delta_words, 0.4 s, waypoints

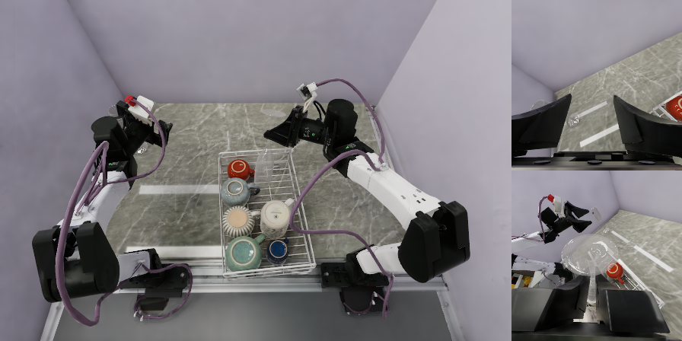R 46 543 449, -91 10 40, 39 52 76, 9. L -296 583 533, 32 9 94, 90 27 -33, 86. Camera 854, 1 86 51, 100 -1 0

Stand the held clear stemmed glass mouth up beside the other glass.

R left 15 up 9 away 5 tipnear 26 cw 3 tipleft 8 close 9 L right 91 up 33 near 52 tipaway 23 cw 26 tipleft 14 open 1
